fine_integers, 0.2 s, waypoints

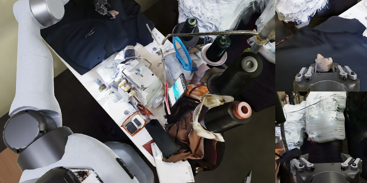R 413 -319 241, 91 29 -29, 30 -96 -3, 90. L 542 644 58, 41 -31 -86, -60 -80 0, 41. Camera 138 -16 973, 22 25 -94, 75 -67 0
41322,-31872,24061,-23527,-3303,-17344,8980,54170,64383,5816,27293,-9120,7571,4135

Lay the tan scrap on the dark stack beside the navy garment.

41322,-31872,24061,-23527,-3303,-17344,8980,54278,64319,5617,27305,-9127,7573,0
